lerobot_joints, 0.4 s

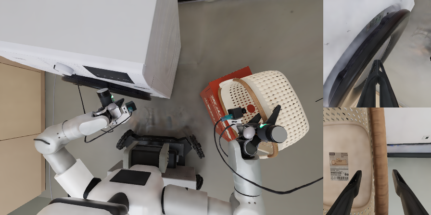R joints -53 -98 50 -9 20 4 45, 315 -444 768, 78 -58 -21, 10 -22 97, 41. L joints -106 36 -99 -10 -77 -2 69, 334 71 671, 47 -4 -88, -86 -23 -45, 0. Camera 310 -192 1236, 0 16 -99, 3 -99 -16
{"right_j1.pos": -52.9, "right_j2.pos": -98.2, "right_j3.pos": 50.3, "right_j4.pos": -9.3, "right_j5.pos": 20.1, "right_j6.pos": 4.2, "right_j7.pos": 45.3, "right_grip.pos": 100, "left_j1.pos": -106.1, "left_j2.pos": 35.7, "left_j3.pos": -99.3, "left_j4.pos": -9.8, "left_j5.pos": -76.7, "left_j6.pos": -2.2, "left_j7.pos": 69.0, "left_grip.pos": 0}

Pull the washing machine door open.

{"right_j1.pos": -52.9, "right_j2.pos": -98.2, "right_j3.pos": 50.3, "right_j4.pos": -9.3, "right_j5.pos": 20.1, "right_j6.pos": 4.2, "right_j7.pos": 45.3, "right_grip.pos": 100, "left_j1.pos": -105.6, "left_j2.pos": 30.3, "left_j3.pos": -103.1, "left_j4.pos": -3.8, "left_j5.pos": -67.7, "left_j6.pos": -3.4, "left_j7.pos": 66.9, "left_grip.pos": 0}
